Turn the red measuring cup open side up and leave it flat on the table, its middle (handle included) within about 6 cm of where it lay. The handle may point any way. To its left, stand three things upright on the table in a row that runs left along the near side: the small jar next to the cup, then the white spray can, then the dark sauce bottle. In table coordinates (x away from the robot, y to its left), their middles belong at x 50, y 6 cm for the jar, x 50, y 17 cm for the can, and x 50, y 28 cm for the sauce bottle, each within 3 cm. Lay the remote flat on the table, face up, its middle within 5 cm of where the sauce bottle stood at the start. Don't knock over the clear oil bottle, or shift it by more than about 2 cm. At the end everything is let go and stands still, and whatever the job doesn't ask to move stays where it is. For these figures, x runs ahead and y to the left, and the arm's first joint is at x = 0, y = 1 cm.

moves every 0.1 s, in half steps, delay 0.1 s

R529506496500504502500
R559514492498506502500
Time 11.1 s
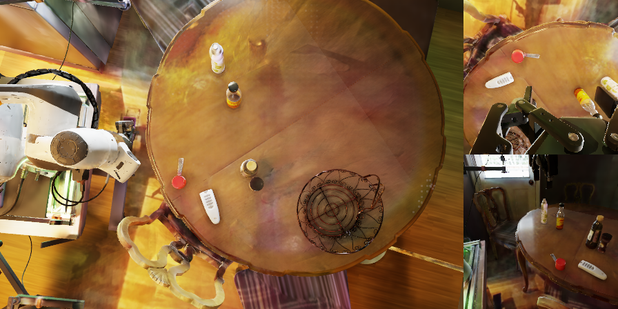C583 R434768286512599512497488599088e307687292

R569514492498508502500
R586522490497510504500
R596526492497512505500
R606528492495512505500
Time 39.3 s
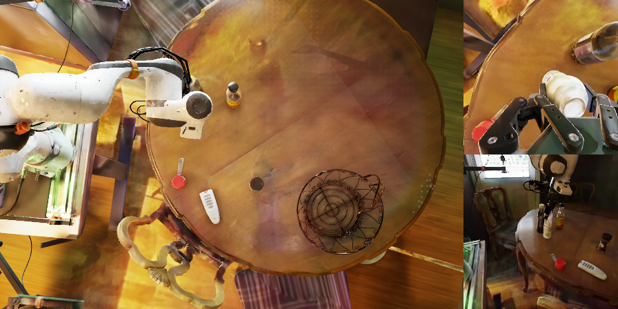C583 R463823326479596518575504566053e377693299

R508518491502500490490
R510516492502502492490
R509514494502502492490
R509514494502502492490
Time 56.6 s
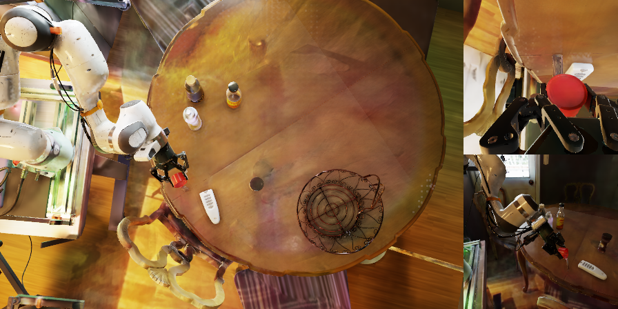C583 R454845266537564433587501549051e369733361

R493556552524498513490
R497556542529498516490
R503550535531498519490
R505550534531496519490
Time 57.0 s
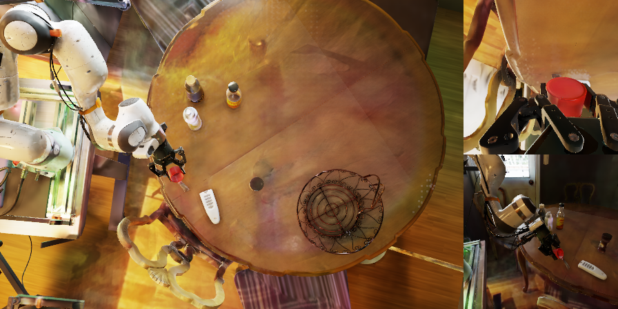C583 R451851271534571438588500548051e371729358

R510538529525496516490
R513532527522496513490
R513530527520494512490
R513530527520492512490
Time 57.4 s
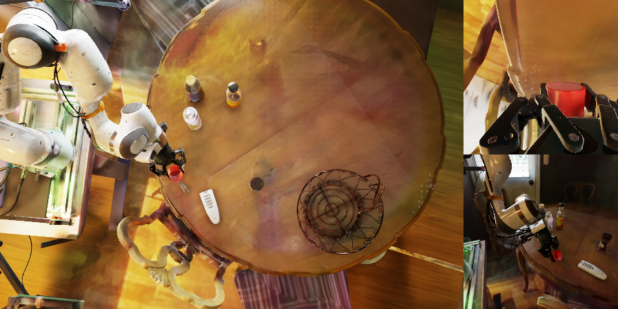C583 R450855273528579446588500547051e378722350

R513526525516492512490
R515524524516492510490
R516520522514494509490
R516516520511492506490
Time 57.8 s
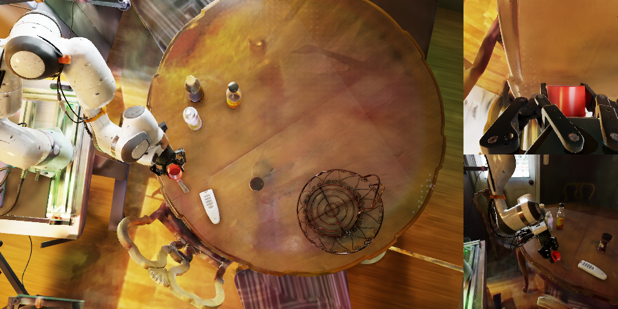C583 R449858274525584452588500547051e382719344

R519512518507492506490
R519508516505492503490
R519508516504492503490
R519508516504492503490
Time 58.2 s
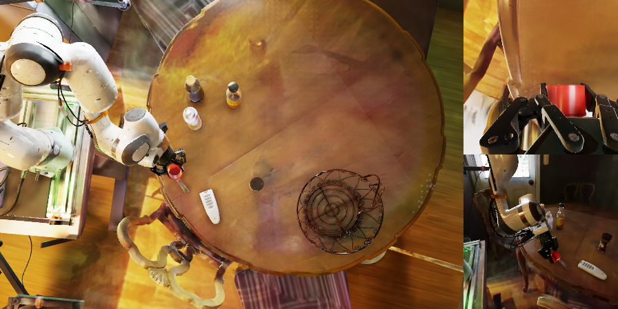C583 R449859274524586455588500547051e384717340

R519508516504492503490
R518506514502494502490
R515502507
R510500502
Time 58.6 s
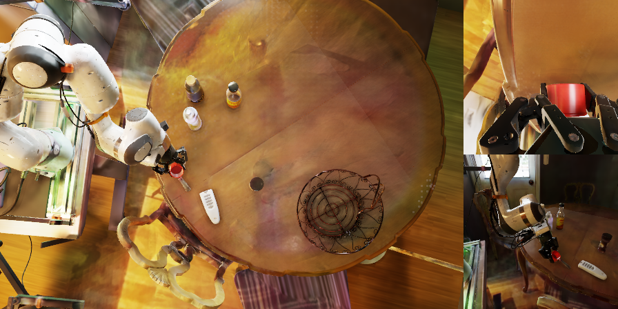C583 R450860276524587457587500549051e385717339

R503498496
R499498496
R495498495
R495498495
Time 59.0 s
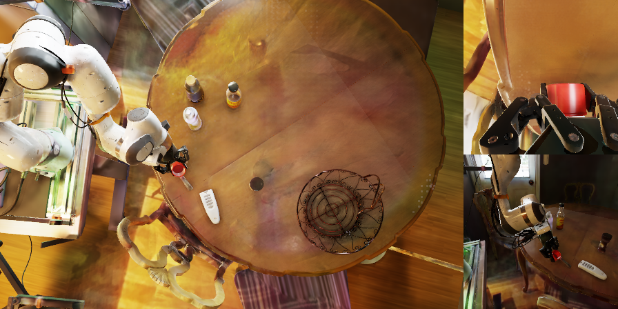C583 R451860277525587457587500550051e385717338

R495498495
R497498495
R496498497
hold
hold
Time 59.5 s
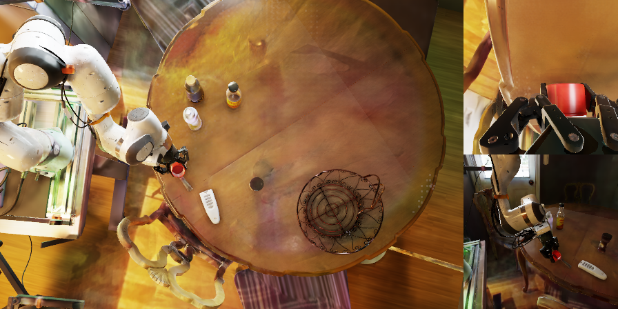C583 R451860276524587456587501550051e385717338

hold
R498498500500500500526
R498498500500500500526
R498498500500500500526
R498498500500500500520
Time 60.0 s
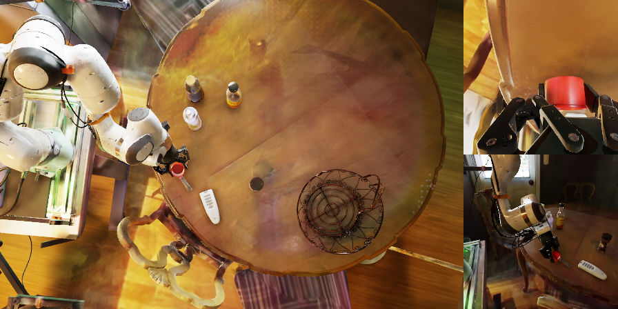C583 R451860276524587456587501550061e385717338

R498498500500500500511
hold
hold
hold
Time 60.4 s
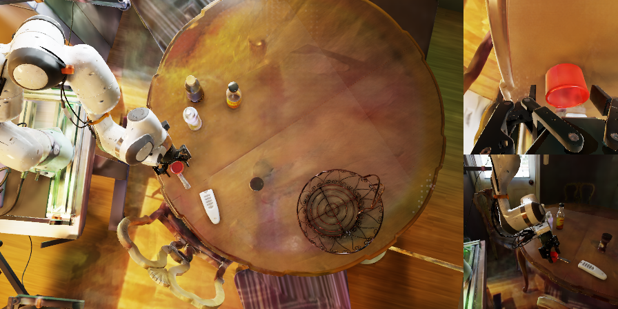C583 R451860276524587456587501549077e385716338

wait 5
R501470504502500500500
R500438508505500503500
R522406494513502507500
R539386482521502508500
R564384460529504510500
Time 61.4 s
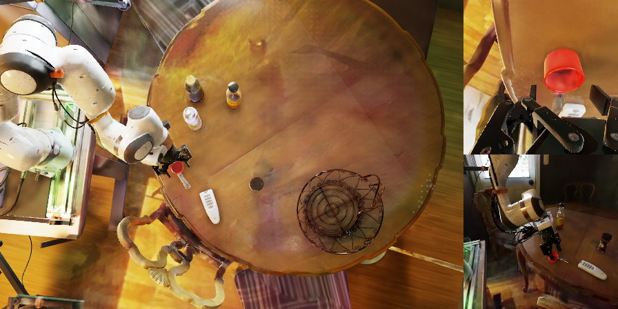C583 R452853275522587455587503549077e382709331

R585386444532504511500
R599402449531504509505
R602422460525502505505
R599446478520502504500
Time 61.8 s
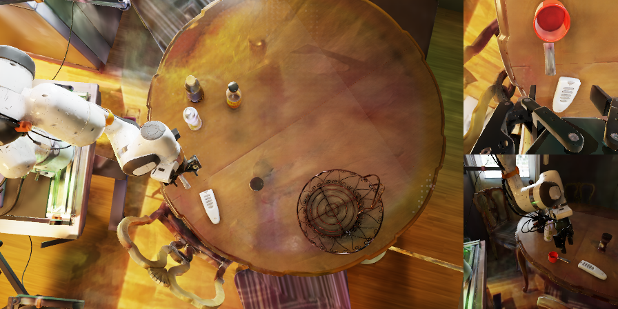C583 R463838266516593467588502547080e378694304

R598474492517502508500
R601492497514502509500
R607500496514502509500
R583514493509502506500
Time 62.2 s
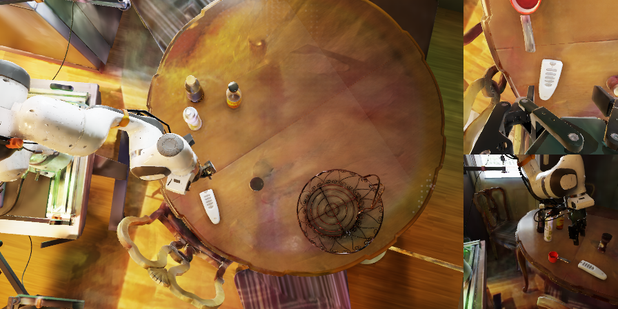C583 R475828263513596477588500547082e377693296

R587522494509502506500
R593526497511504508500
R607524498512504509500
R590526499509504506500
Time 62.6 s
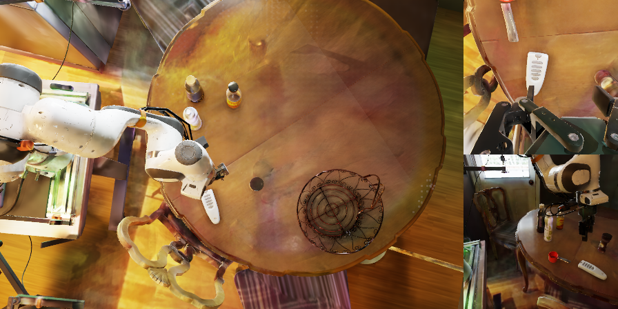C583 R485826263510598482588500547082e383697295

R594530499511504506500
R598536502512504509500
R611534505514506509500
R591536503511504506500
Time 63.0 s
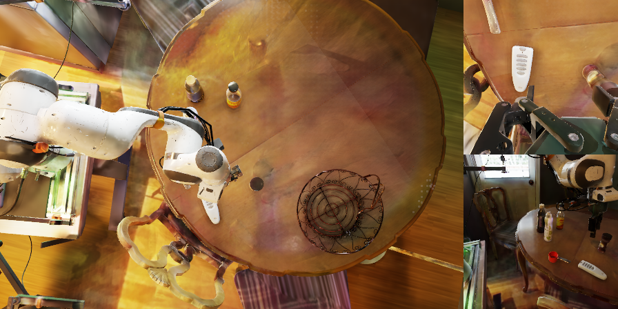C583 R496824262507599486588500547082e389702294

R597540506513504507505
R594544508513504507505
R596542510515506507500
R591542507513506505500
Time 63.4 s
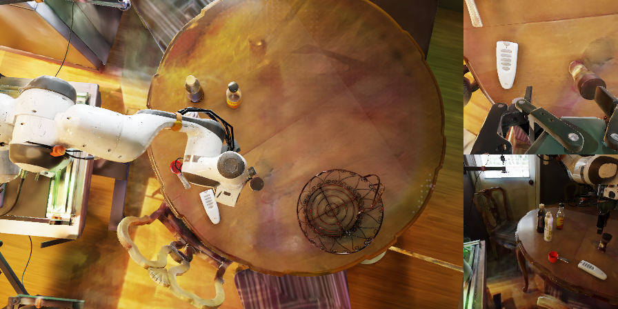C583 R507823263504600491589501546087e397709293

R572546507511504504500
R562548507509504504500
R556548508509504504500
R551546509510504502500
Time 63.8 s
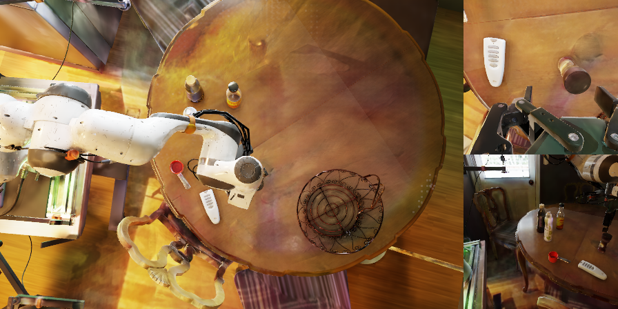C583 R515823263502600494589501546087e403716291

R547544508510504502500
R543544509510504502500
R541544509510504502500
R539546508508504502500
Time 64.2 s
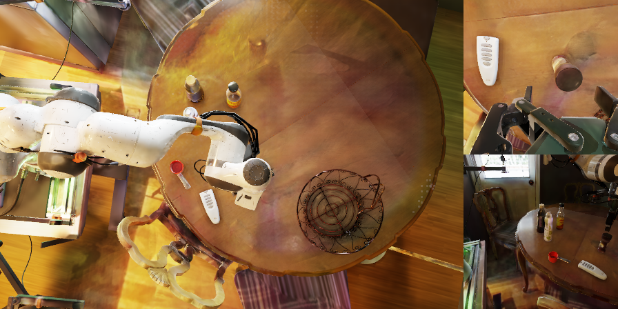C583 R519822263501600496589501545087e406721290

R537546508508504502500
R531548509508504502500
R525548509508504502500
R521546508508504502500
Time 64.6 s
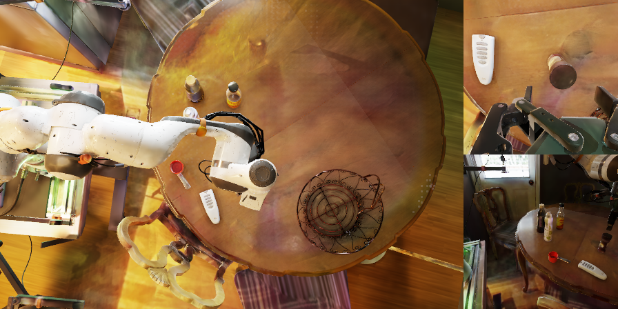C583 R522822263500600497589501546087e408724289

R517546508506504501500
R514544509506504501500
R512544509506504501500
R511542506506504501500
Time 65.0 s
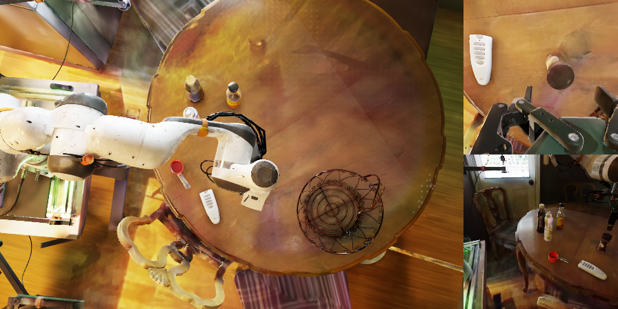C583 R523824264500600498589501545087e409726288

R508534502
R506520501
R504506501
R502496502
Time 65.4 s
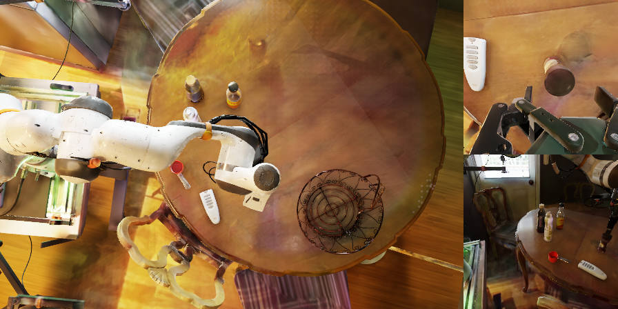C583 R524829264499600500590501545087e411730287

R497492504
R495492503
R494496501
R492496500
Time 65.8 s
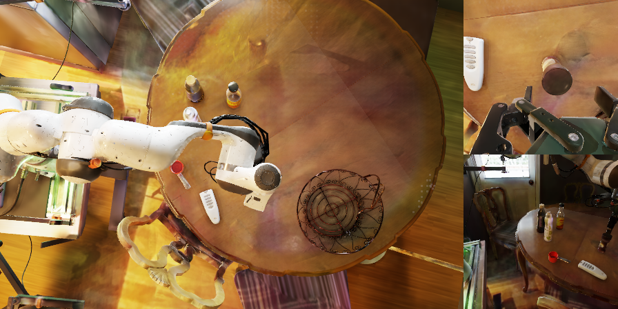C583 R525829264500600500590500544087e411731287

R494496501
R494496501
R494496501
R494498501
R494498501
R494500501
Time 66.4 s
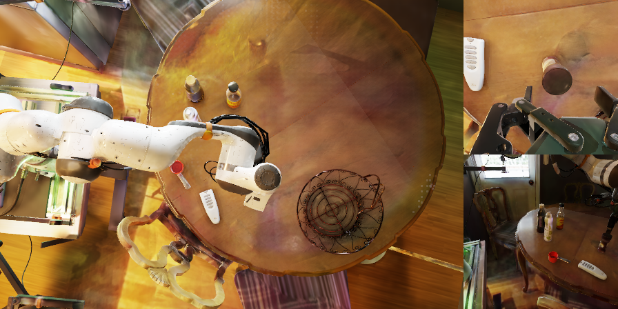C583 R525828264499600500590500544087e411731287

R494502501
R496502501
hold
hold
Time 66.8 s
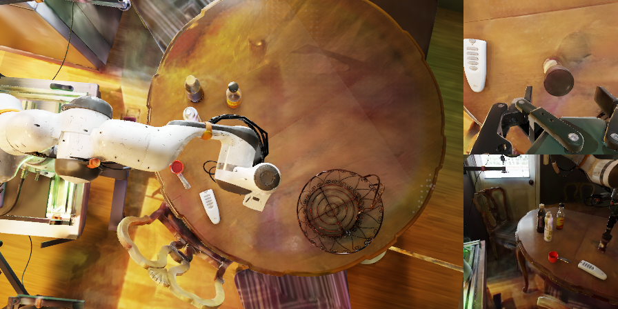C583 R524828264499600501590501544087e410730287

hold
R503500496
R503500496
R501520496
R499538494
R501542494
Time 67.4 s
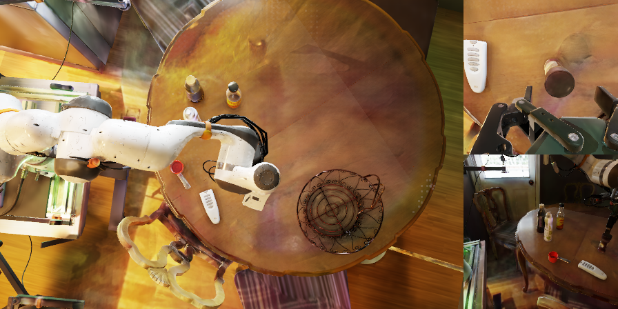C583 R524829265499600501590501544087e410730287

R503546496
R509544498
R511542498
R513536499
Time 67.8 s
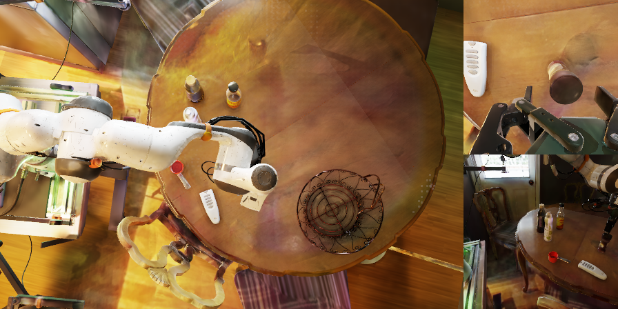C583 R522834264498600500590502543087e411730288

R513532499
R514530501
R514530501
R514528501
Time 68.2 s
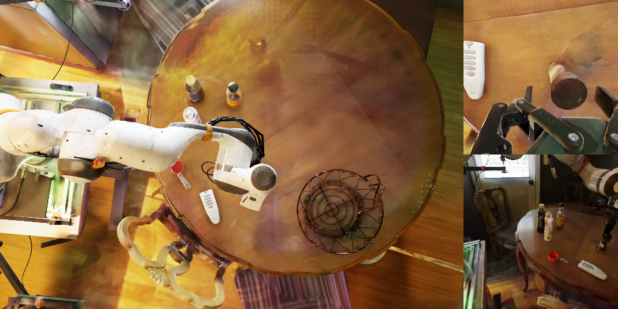C583 R522837264498600500590502543087e411732288

R514526501
R514526501
R514520501
R514518501
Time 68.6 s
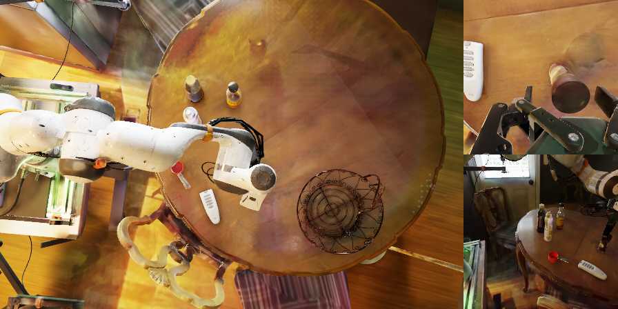C583 R522839264498600500590502544087e412733288

R514514501
R514514501
R514514501
R514512503
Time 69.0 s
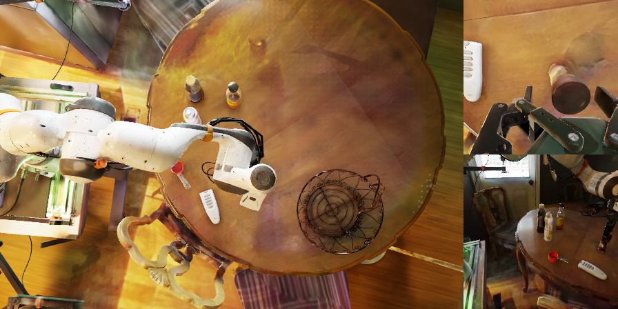C583 R522840264498600500590502544087e412733288

R512508502500500498460
R512504501500500498460
R508500500500500498460
R506498499500500498460
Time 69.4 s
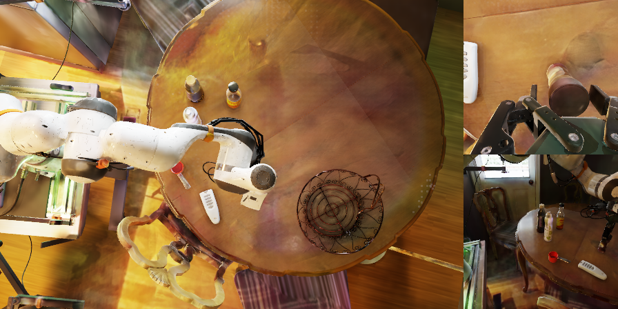C583 R523842264499600500590501544070e412734288

R502498498500500500460
R500498498500500500460
R498500498500500500460
R498500498502500500460
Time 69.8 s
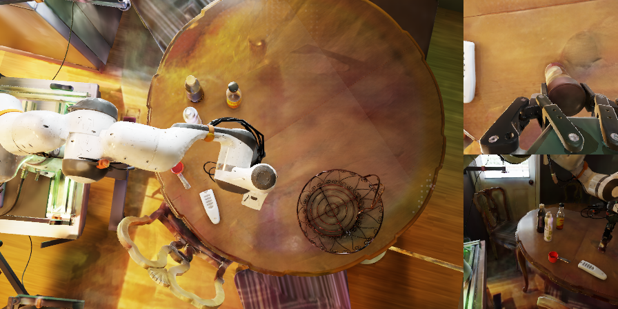C583 R524841264500600500590500544049e412735288

R498500498502500500460
hold
hold
hold
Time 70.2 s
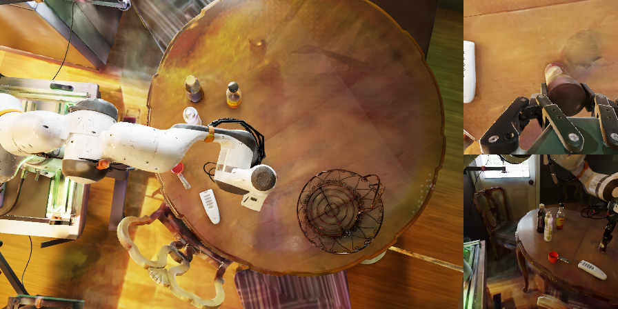C583 R524841264500600500590500543049e412735287

hold
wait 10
R486470507
R477440513
R451432527
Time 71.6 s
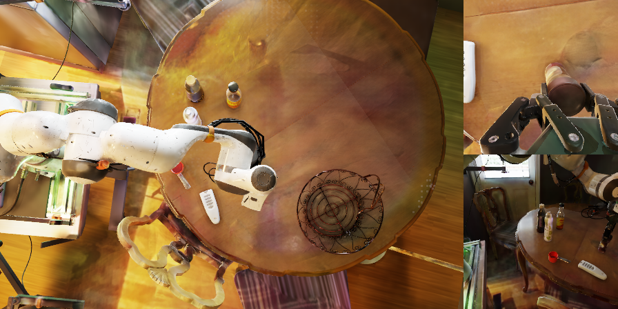C583 R524841264500600501590500544049e412734287

R427428538
R402436547
R413450537
R407464536
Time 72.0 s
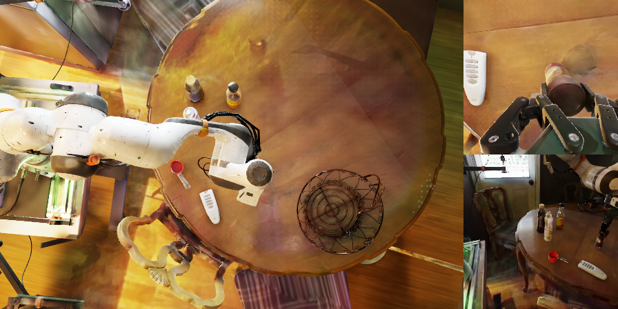C583 R518834270499600502589500545049e408726289

R401474534494504499490
R393480535493504496490
R409482526493504496490
R405480525493504496490
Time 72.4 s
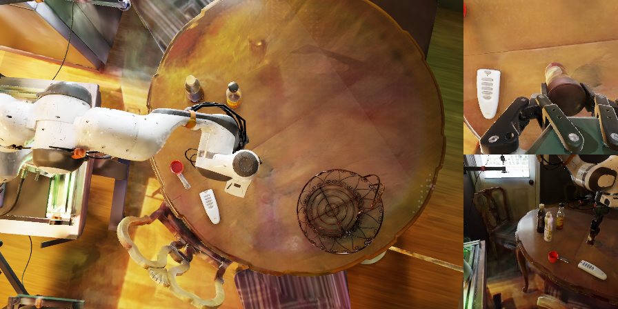C583 R508833277498600504589500545049e402716292

R401478522493504496490
R393478524491504496490
R410478518491504496490
R408478521491504496490
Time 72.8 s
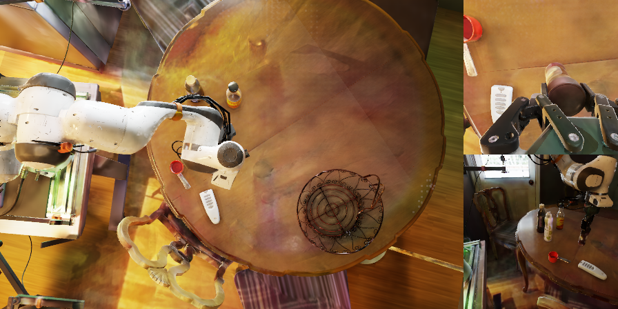C583 R498833283497600503589501545049e396708295

R403478523493504494490
R397480525493504494490
R411480516493504494490
R408478517493504494490
